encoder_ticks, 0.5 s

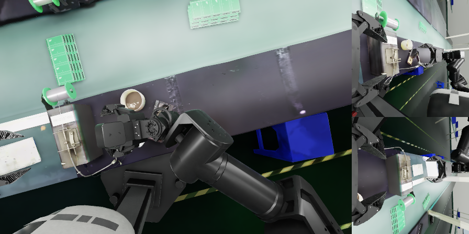R joints -28 -50 56 -128 -22 29 48, 249 42 178, -19 80 -56, 97 23 -1, 92. L joints 63 32 38 -130 18 -8 -71, 171 242 199, 23 -83 -50, -97 -25 -2, 92. Camera 327 -180 707, -2 0 -100, 10 -100 -1
1732,1481,2683,597,1797,2373,2596,92,2770,2411,2477,574,2253,1957,1238,92

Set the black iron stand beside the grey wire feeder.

1871,1214,2514,540,1661,2322,2489,92,2822,2425,2594,492,2276,2013,1182,92
